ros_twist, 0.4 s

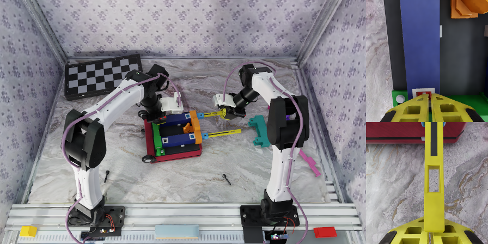R 375 -166 69, -12 54 -83, 98 18 -3, 0. L 330 79 119, 3 -23 -97, -99 -17 1, 0. Camera -170 -2 953, 50 0 -86, 0 -100 0

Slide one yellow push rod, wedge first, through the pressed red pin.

right_twist: {linear: {x: -0.001, y: 0.000, z: -0.002}, angular: {x: 0.00, y: 0.00, z: -0.01}}
right_gripper: {position: 0.000}
left_twist: {linear: {x: -0.002, y: -0.001, z: 0.000}, angular: {x: 0.00, y: 0.00, z: 0.00}}
left_gripper: {position: 0.000}
